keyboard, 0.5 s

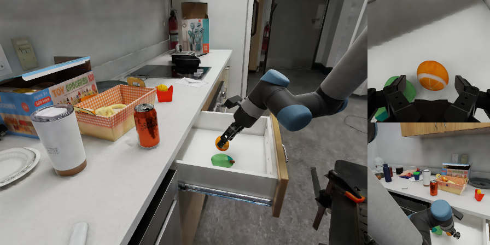R 141 447 674, -47 87 15, 58 17 80, 78. Camera 359, -2 47 88, 100 4 0

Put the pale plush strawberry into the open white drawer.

> r31 x1
